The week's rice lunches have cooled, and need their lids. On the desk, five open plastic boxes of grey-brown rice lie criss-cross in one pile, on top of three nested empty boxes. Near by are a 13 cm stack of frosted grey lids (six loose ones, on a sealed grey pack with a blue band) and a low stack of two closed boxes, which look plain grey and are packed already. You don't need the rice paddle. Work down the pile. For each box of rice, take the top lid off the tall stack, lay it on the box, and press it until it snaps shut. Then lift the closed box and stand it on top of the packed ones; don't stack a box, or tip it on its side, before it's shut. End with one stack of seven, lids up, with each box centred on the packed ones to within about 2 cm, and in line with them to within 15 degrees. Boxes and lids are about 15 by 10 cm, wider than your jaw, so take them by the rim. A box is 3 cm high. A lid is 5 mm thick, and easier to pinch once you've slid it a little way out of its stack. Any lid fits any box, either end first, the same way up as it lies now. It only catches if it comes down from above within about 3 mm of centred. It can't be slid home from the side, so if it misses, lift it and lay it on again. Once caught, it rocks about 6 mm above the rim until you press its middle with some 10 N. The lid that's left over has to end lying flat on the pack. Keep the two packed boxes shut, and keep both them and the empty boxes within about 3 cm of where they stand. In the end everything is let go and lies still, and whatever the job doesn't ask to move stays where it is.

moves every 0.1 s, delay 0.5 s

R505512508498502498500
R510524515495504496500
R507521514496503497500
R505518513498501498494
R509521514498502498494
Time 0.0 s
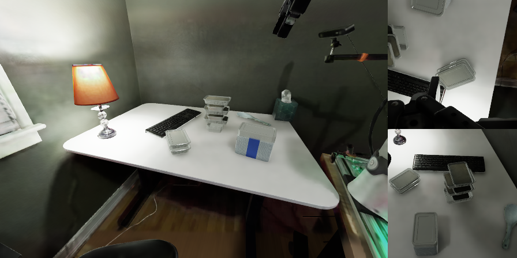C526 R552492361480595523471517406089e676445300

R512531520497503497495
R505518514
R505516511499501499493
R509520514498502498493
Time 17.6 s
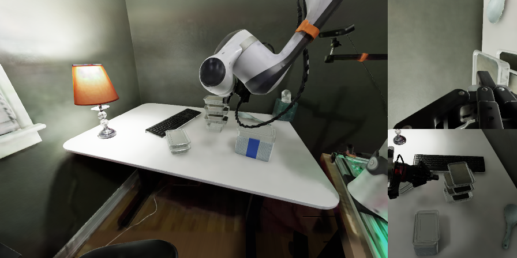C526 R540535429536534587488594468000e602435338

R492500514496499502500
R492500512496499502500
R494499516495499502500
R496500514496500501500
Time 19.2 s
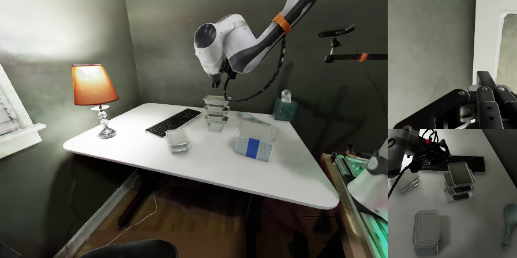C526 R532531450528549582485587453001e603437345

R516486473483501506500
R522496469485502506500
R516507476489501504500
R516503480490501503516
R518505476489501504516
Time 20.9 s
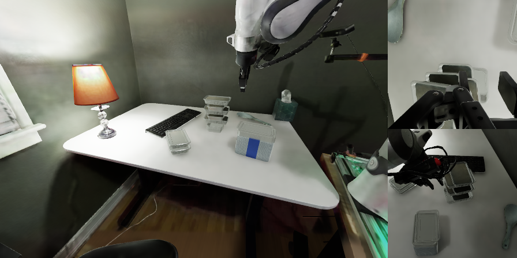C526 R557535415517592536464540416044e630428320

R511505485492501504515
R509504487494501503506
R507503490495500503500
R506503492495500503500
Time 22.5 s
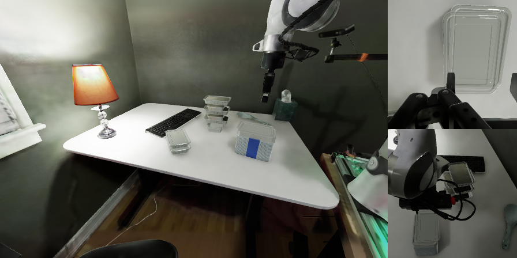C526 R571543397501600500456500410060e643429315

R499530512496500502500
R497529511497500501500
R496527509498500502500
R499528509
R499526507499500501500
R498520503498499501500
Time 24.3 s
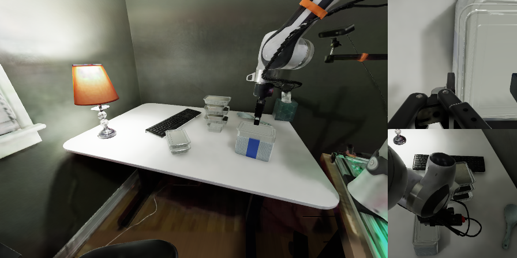C526 R570571403496599490457489411060e624430335

hold
hold
R498500497
R497500495
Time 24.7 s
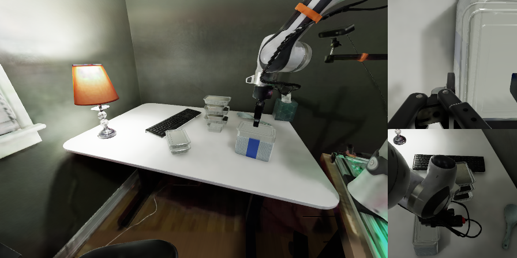C526 R570574404496599490457489411060e622430336

R496500492
R496500491
R496500490
R495500490
R496500491
R496500491
R496500491
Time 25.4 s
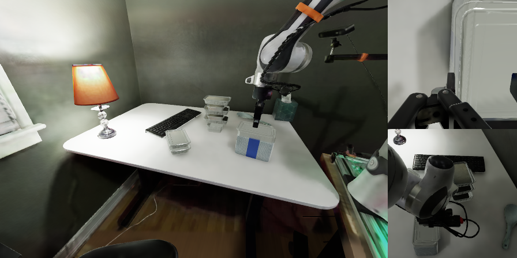C526 R569574401496599490457489410060e623430335

R495500491
R497500495
hold
R502496501
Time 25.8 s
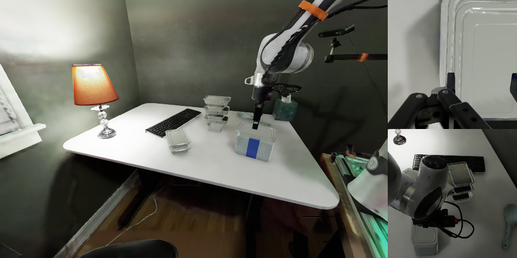C526 R567574397496599490457489411060e623430334

R502492502
R502480500506500497500
R501472499511500494500
R500470493515500492500
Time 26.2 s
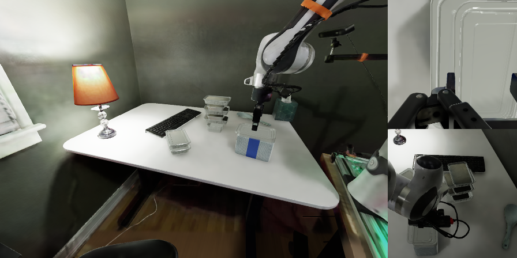C526 R566574395496599490457489411060e624429333

R501475492516501492500
R500481493517501491500
R500483491516501491500
R499485491516501491490
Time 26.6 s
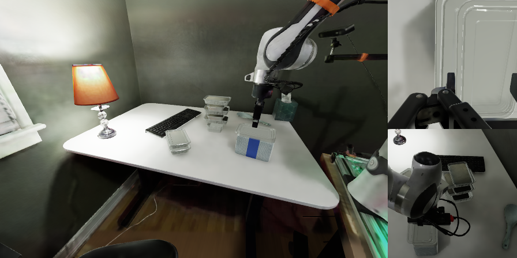C526 R565566396499600498457498410060e629429328

R499487491517500492490
R498490490517500492484
R498491490517501492492
R498491491517501491486
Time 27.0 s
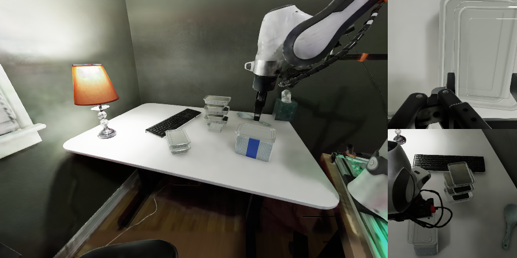C526 R565557392510597520458523412060e636429317

R497492492517500491492
R498496496509500495494
R497498496509501496492
R498497497510501495492
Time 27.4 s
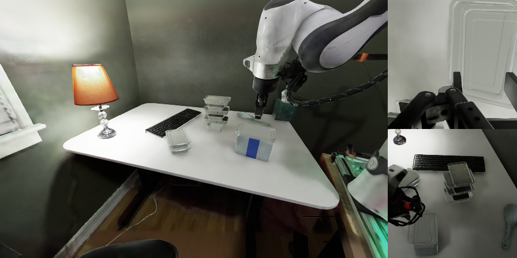C526 R564552387521588542461547421042e636429309

R496497493511500495493
R497497495510500495500
R498497497511500494500
R497499495511500494500
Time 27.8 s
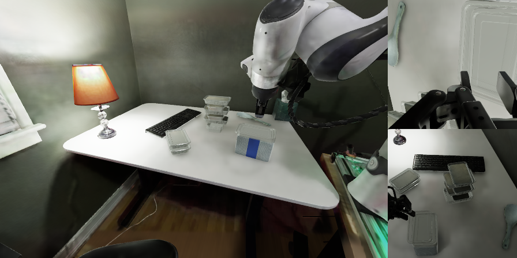C526 R563550385528578556466563430033e633430307

R496498496512500494488
R497497499515500493488
R497499498510500496490
R497501500503501499500
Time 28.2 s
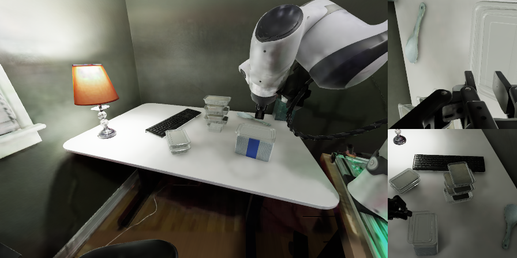C526 R563548382534565568472576441026e629429308

R499498503
hold
hold
hold
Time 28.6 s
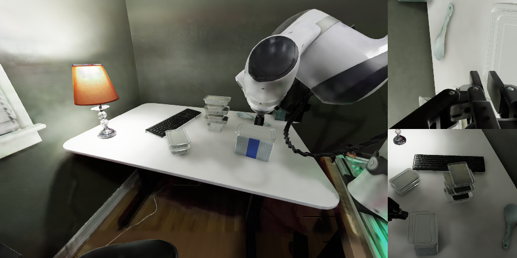C526 R562548380539550578479587455014e622429312

hold
R495509492507500497500
R490518484514500493500
R486530483517500492500
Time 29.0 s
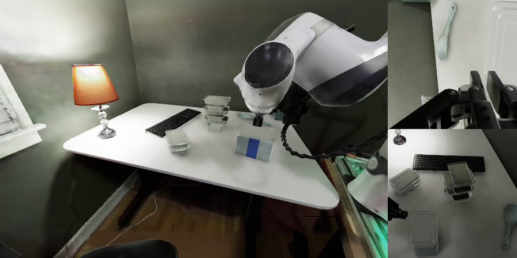C526 R561548381539550577478586455014e615431318

R486532491515501493500
R491521498510500496500
R492521496511499495500
R493522497512499495500
R495525498511500495500
R498521505509501496500
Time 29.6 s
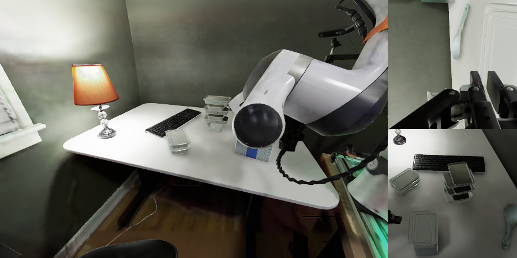C526 R558558375543529585488596473014e596439333

R499508511508501496500
R501511509508500496500
R500512506507500497500
R500505507503500499500
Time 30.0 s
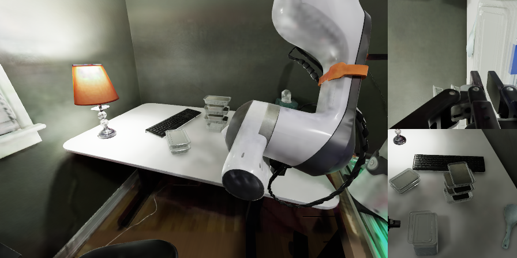C526 R557568373544512589495599489014e576454343

R501500508
R503499508
R503500509
R502501508
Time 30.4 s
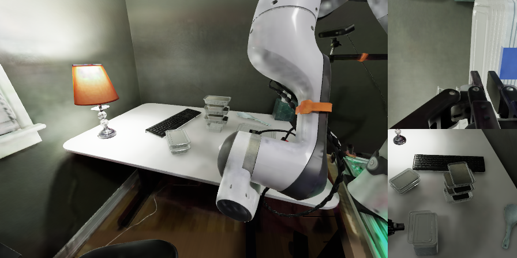C526 R557572376545500589501600499014e568464344

R502500508
R502500505
R501500503
hold
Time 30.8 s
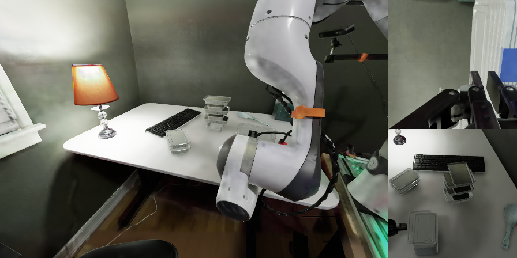C526 R558572379545500589501600500014e567465345

hold
hold
hold
hold
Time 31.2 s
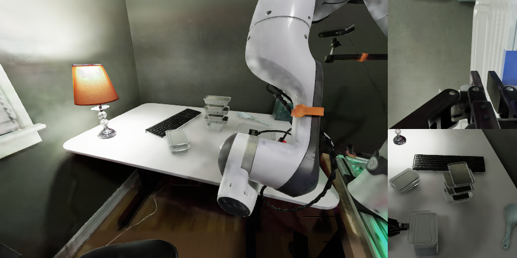C526 R559572380545500589501600500014e568465346

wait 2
R500500500500500500486
R500500500500500500486
R500499500500500500488
hold
R499492501
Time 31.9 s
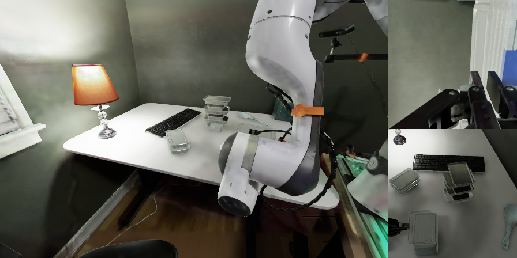C526 R559572380545500589501600500014e568465346

R499486501499499500500
R497476508496499502500
R496472515494499503499
R491468528493499503499
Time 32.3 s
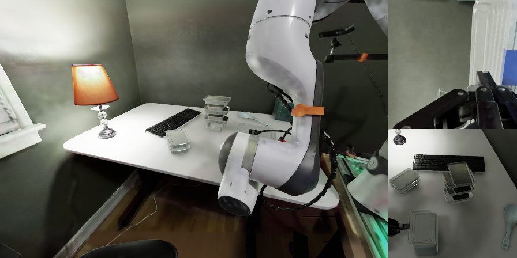C526 R559572381545500589501600500002e569463345

R487468535493498503499
R485470540492497504499
R484470542492497504499
R486477537493498503499
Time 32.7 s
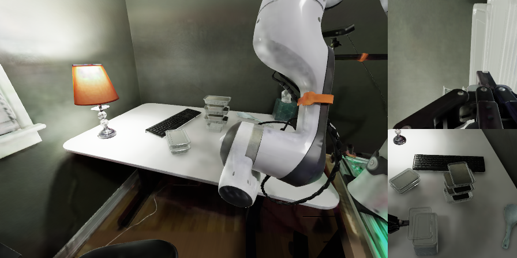C526 R557563384544505590498600495002e576455344

R488483531495499502499
R488486528496499501499
R492490518
R492490519497499501499
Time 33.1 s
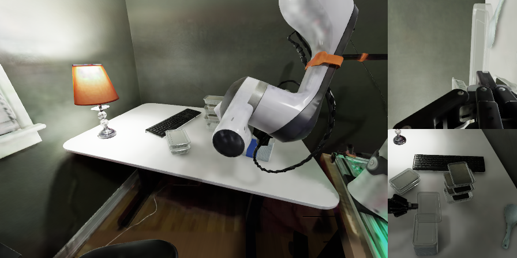C526 R551550400540517590493599484002e590442342

R490489522496499502499
R487483533495499503499
R492489522496499502499
R492493517497499501499
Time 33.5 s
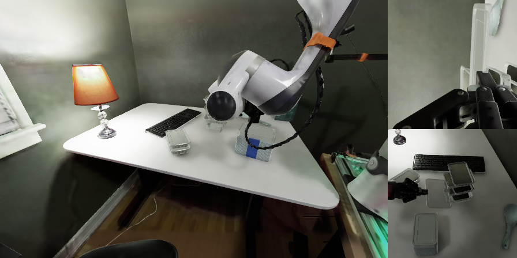C526 R547544412539523589492597478002e599437340

R490491521497499501499
R486485533495499502499
R491492523496499502499
R491493519497499502499
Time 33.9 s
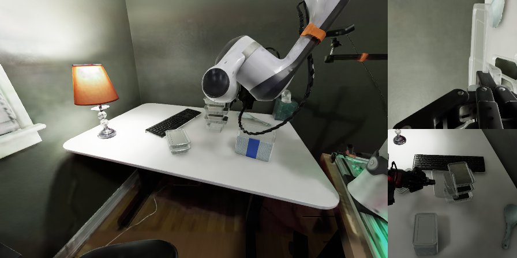C526 R543539422536530588489596472002e602436340

R490491521496499501499
R488488530495499502499
R491493523496500502499
R492499514496499501499
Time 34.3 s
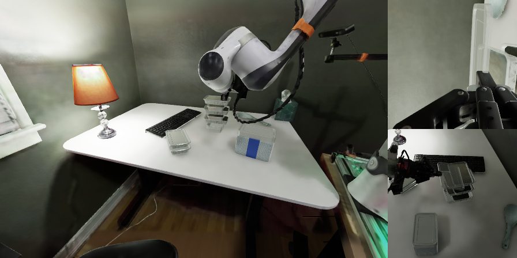C526 R539535432534535587488594467002e604436341

R493500512495499501499
R494499515495500502499
R495500512496500502499
R494501507
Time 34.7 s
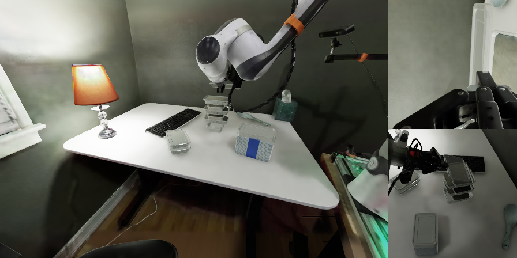C526 R536531441532540586486591462002e605436343

R496500506498500501499
R497500507497500501499
R496501507497500501499
R497500507498500501499
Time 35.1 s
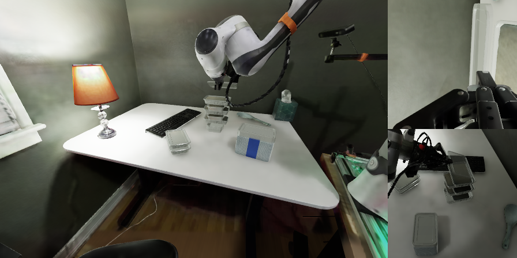C526 R533531446530546584485589457002e605437345

R497501505
R498501503
hold
hold
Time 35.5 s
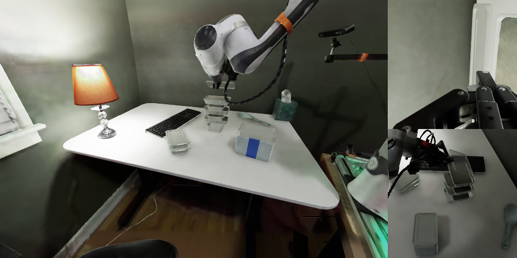C526 R532531449529549582485587454002e605437347

hold
hold
hold
hold
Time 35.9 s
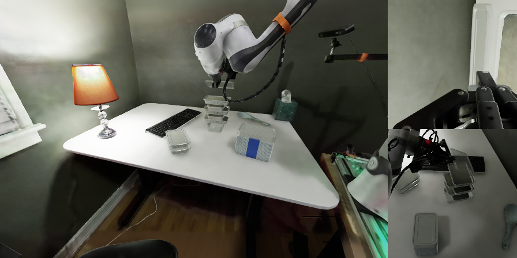C526 R532531450529549582484587453002e604437347

hold
hold
R498511499506500497499
R495521498513500495499
R493530498518500494499
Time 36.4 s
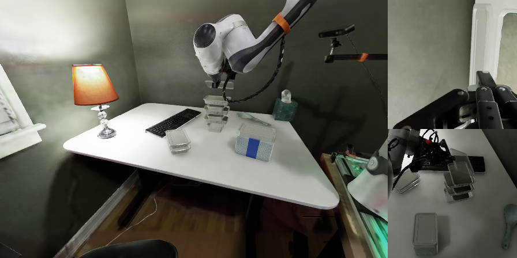C526 R531531450529550582484587453002e603439349

R495527499517499495499
R497521502516499495499
R497521501515499495499
R497519501512500497499
R497517501508500498499
R499510503504500499499
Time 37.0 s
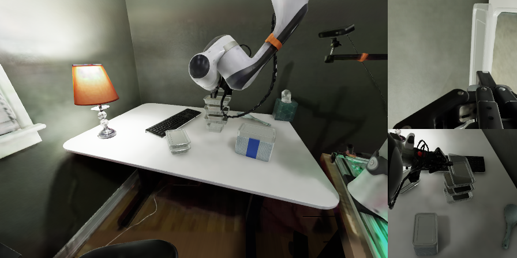C526 R530541449532529590492596472002e594445354

R500509502
R500505501
hold
R499498501500499501514
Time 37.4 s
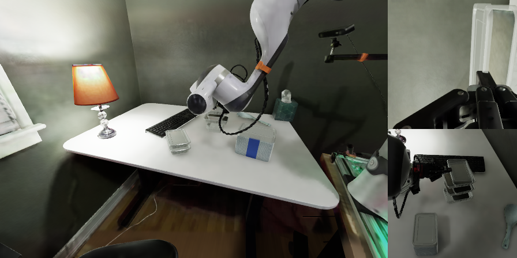C526 R529549448533512594497599488002e586453358

R499497500500499501506
R498498495500499500505
R497501489500500500495
R497494489495500502500
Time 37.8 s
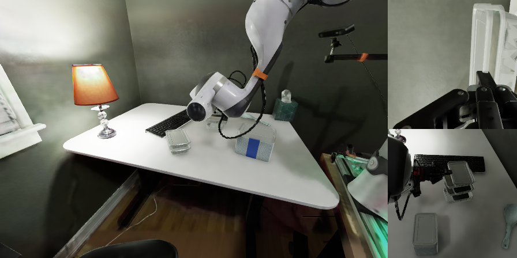C526 R529552449533511594498599489002e584456359

R498485492490501503500
R503479504485500505500
R506482511483500506500
R508491518482499506493
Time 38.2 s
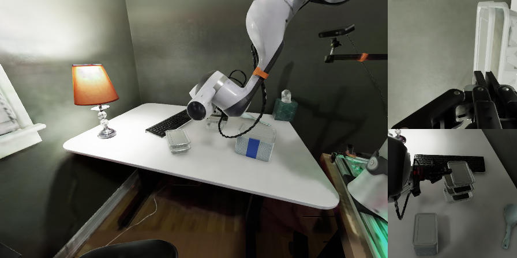C526 R528551447532511594497599489007e585454358

R508494521482499506493
R508501523483500506495
R508506524483500506500
R505512520483500505500
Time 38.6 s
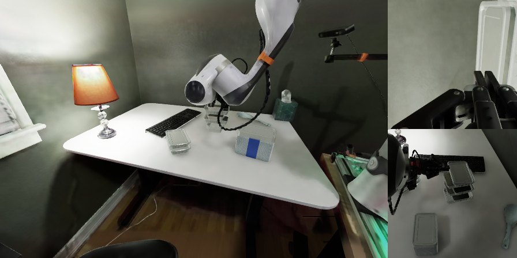C526 R528545448531530590491596472007e592447355

R503514514485499505500
R502513509489500504500
R501511504495500502500
R500510502
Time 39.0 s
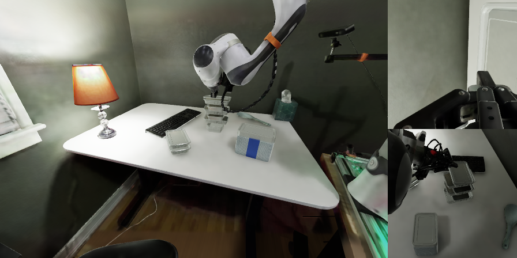C526 R532544457528553580483585449000e600443356

R499510500
R500508502
R500504502
R499505501
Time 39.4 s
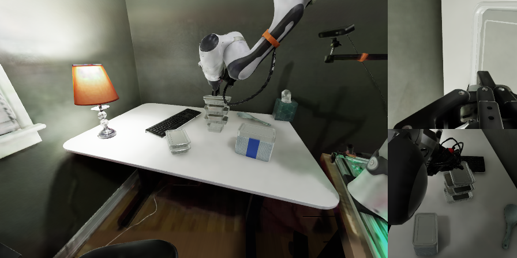C526 R533549462524567571479575437000e603444360

R499507501
R499508501
R499506500
R499504500
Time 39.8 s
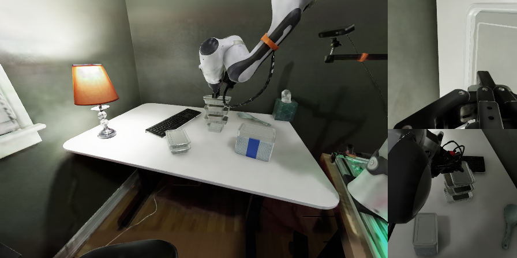C526 R533552462524567570479575437000e602445361

hold
hold
hold
hold
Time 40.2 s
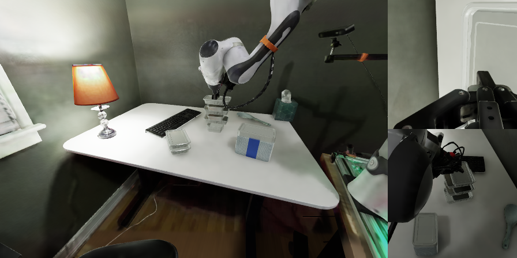C526 R533554462524566571479575437000e602446362

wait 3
R501493496504495499500
R503484493509489497500
R508482485513487498500
R511483483513488498500
R510489481513487498500
R510490481513487499500
R511493480513487500514
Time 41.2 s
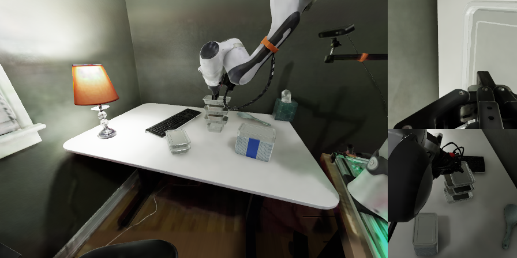C526 R532552461520562576486578440000e602444359

R512494480513488501505
R510496481514488501507
R510497480514488502500
R509499482514488503500
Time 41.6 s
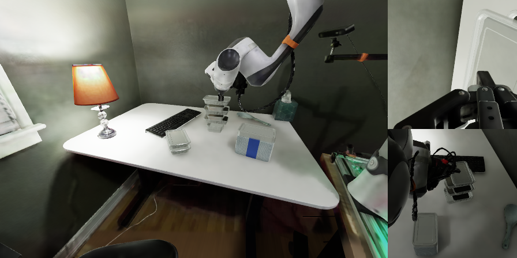C526 R535548453505547588498588453000e606438351

R508501483514487503500
R506505487514487503506
R505508490513487504506
R501511498511489504505
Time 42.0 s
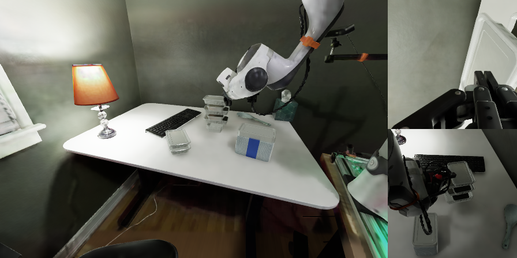C526 R539548445488531594504595469009e609435346

R499511503509492504500
R498509506507494503500
R498504504505496502500
R499499506503498501500
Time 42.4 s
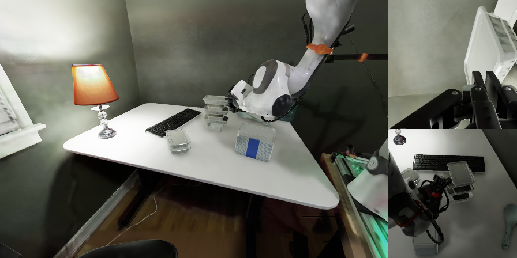C526 R541550439469513594503599488015e608436347

R497496507
R496497509
R497498509
R497497508e495501498
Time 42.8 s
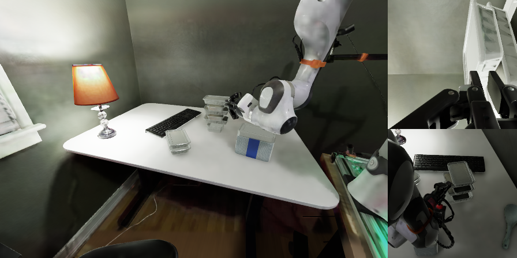C526 R541556439460503592500600497015e604441355

R498498507e495500496
R497497504
R499497502
R501497502
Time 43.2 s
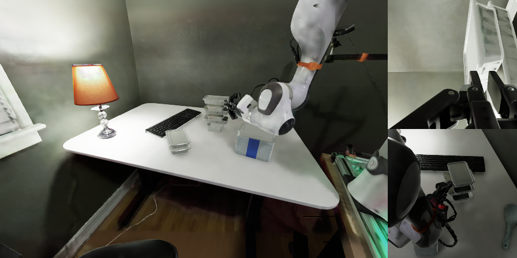C526 R540556442460502591500600498015e602442357

R501496501
R501496501
R501496501
R500497501
